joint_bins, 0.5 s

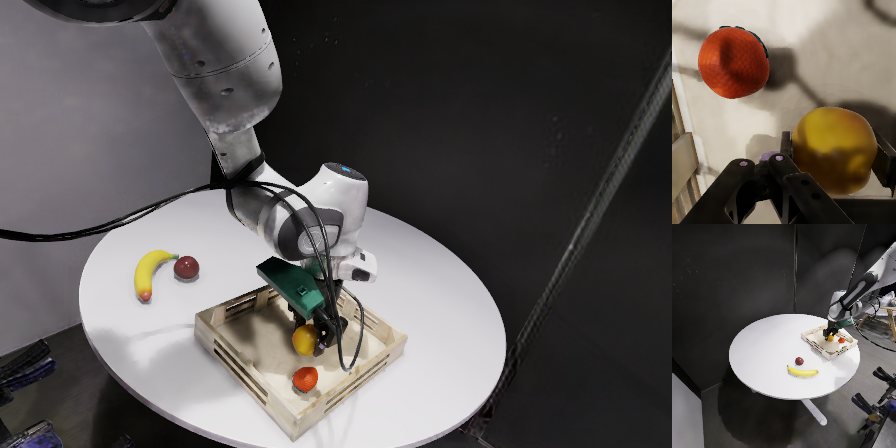R joints -16 49 1 -101 -3 149 -1, 623 -170 31, -1 0 -100, 20 98 0, 54. Camera 106 -480 578, 77 46 -44, 58 -79 20

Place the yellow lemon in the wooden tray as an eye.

129 127 141 149 115 106 102 43
